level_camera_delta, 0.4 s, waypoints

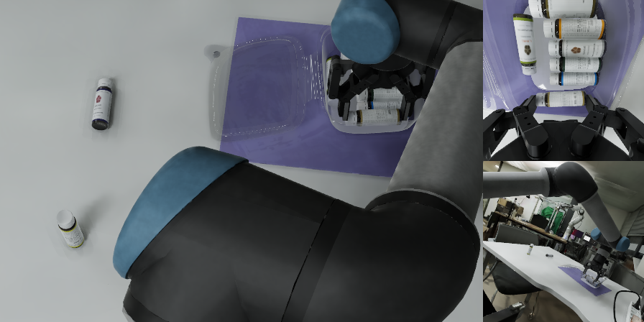R 189 957 597, 0 97 -23, 100 0 1, 75. Camera 1007, 0 88 48, 100 0 0

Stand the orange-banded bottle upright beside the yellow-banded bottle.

R501451502501500500460
